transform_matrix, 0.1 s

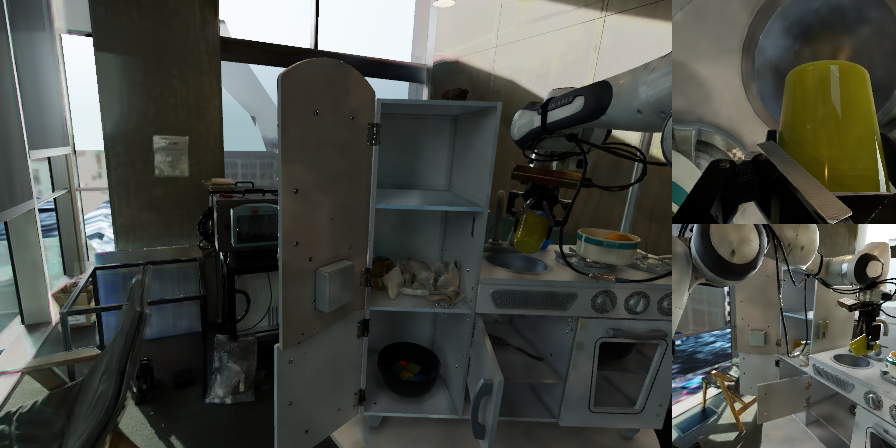R 633 -329 74, 12 -5 -99, 89 46 8, 72. Camera 37 502 293, 88 -41 -23, -42 -91 3
matrix: -0.448 0.886 0.117 0.633 0.889 0.456 -0.049 -0.329 -0.097 0.082 -0.992 0.074; gripper: 0.072

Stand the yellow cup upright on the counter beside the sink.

matrix: -0.399 0.901 0.170 0.593 0.871 0.430 -0.238 -0.325 -0.288 0.053 -0.956 0.080; gripper: 0.032
